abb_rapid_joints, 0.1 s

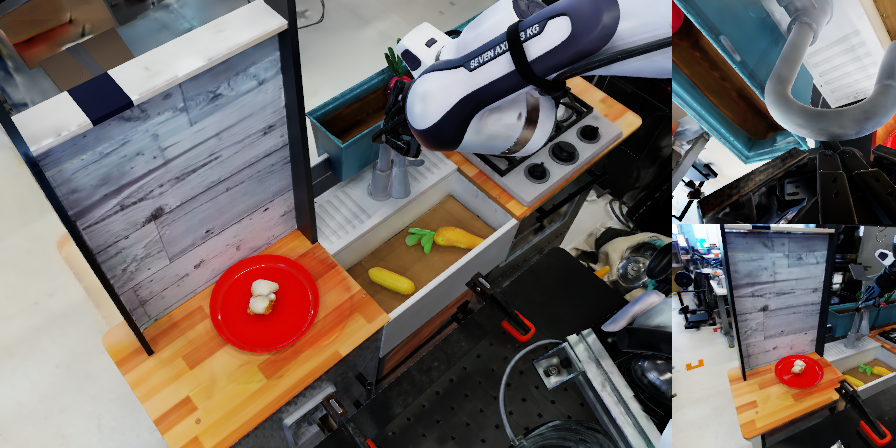R joints -58 49 36 -118 -10 178 -85, 640 -178 312, 47 22 -85, -78 55 -29, 0. Camera 154 282 1038, 45 -34 -83, -61 -80 0
MoveAbsJ [-57.8,49.1,36.4,-118.1,-9.7,178.1,-85.4], vmax, fine, tool0;
g_MoveTo 0.0;

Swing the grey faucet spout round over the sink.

MoveAbsJ [-60.1,46.9,37.1,-120.6,-10.3,178.0,-86.6], vmax, fine, tool0;
g_MoveTo 0.2;
